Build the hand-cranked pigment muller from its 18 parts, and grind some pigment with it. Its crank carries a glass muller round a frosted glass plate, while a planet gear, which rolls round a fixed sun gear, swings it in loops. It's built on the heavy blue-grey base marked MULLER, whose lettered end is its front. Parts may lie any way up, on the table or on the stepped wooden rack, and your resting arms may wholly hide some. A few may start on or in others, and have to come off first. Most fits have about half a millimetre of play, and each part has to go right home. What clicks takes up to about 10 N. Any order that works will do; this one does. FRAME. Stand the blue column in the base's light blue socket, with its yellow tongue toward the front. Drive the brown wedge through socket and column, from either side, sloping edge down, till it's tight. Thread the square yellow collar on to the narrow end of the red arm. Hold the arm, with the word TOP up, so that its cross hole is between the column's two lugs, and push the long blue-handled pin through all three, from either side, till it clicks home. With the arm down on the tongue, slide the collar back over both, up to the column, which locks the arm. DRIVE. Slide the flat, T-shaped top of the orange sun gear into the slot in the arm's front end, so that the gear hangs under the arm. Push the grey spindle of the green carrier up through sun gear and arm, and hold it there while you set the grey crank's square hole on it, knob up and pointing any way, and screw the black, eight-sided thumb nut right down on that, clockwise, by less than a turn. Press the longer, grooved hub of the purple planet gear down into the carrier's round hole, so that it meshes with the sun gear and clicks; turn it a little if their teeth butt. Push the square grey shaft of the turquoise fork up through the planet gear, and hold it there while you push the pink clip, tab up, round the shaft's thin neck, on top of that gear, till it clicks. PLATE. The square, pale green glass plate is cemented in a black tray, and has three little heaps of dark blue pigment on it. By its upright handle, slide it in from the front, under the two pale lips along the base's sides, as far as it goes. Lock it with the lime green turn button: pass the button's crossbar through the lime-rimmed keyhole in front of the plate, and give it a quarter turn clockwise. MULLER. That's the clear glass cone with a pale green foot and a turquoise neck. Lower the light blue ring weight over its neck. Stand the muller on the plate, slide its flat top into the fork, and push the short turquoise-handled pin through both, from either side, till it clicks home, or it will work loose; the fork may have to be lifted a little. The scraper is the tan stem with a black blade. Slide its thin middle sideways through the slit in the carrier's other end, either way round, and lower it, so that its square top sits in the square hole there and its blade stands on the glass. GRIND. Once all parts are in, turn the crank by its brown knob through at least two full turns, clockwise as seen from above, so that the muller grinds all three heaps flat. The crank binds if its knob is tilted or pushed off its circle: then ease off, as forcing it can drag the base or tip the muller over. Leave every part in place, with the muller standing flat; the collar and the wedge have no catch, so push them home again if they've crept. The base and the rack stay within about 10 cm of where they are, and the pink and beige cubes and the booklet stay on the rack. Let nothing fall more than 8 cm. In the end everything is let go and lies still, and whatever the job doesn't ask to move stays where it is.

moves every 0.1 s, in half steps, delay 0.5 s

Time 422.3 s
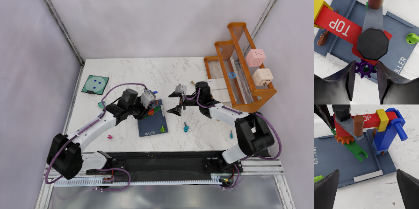C561 R512704364404524516513488598085 L483712356556570544560502420030

L501500491
L501500491496502499490
L500502493
L499502494
L499502494
L497502493
L497502493
L499500494
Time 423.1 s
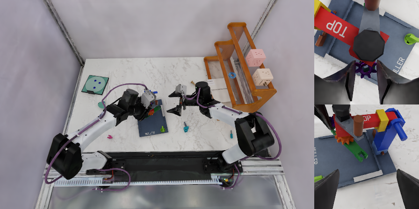C561 R512704364404524516513488598085 L483712355556571543560501420030

L499500494
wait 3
L501496503
L501496503
L501496503
L501496503
